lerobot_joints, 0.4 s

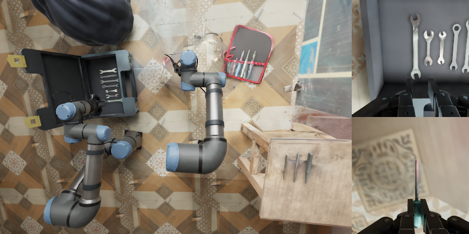R joints 95 -64 101 -127 -90 -125, 585 -95 49, 0 0 -100, 78 63 0, 11. L joints 92 -116 130 -103 -89 -100, 287 424 193, 0 0 -100, 98 20 0, 22. Camera 470 -143 1175, -21 9 -97, 10 -99 -12
{"right_j1.pos": 95.1, "right_j2.pos": -64.0, "right_j3.pos": 101.1, "right_j4.pos": -126.8, "right_j5.pos": -89.9, "right_j6.pos": -124.5, "right_grip.pos": 12, "left_j1.pos": 92.3, "left_j2.pos": -116.4, "left_j3.pos": 129.9, "left_j4.pos": -103.5, "left_j5.pos": -89.4, "left_j6.pos": -100.0, "left_grip.pos": 25}

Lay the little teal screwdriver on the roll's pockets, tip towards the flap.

{"right_j1.pos": 78.0, "right_j2.pos": -65.6, "right_j3.pos": 103.9, "right_j4.pos": -128.0, "right_j5.pos": -89.8, "right_j6.pos": -101.6, "right_grip.pos": 0, "left_j1.pos": 92.3, "left_j2.pos": -116.4, "left_j3.pos": 129.9, "left_j4.pos": -103.5, "left_j5.pos": -89.4, "left_j6.pos": -100.0, "left_grip.pos": 25}
